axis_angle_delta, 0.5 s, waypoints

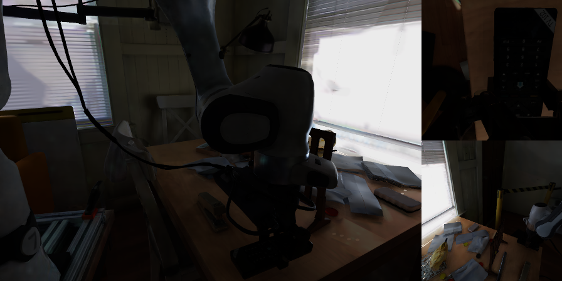R 455 13 42, 1 -1 -100, -25 97 -1, 55. Camera 278 -326 392, 15 94 -31, 99 -16 0

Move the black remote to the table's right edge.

position: 1.2 -1.6 -2.0; rotation: 0.20 0.49 0.85 2.1; gripper: 1.5
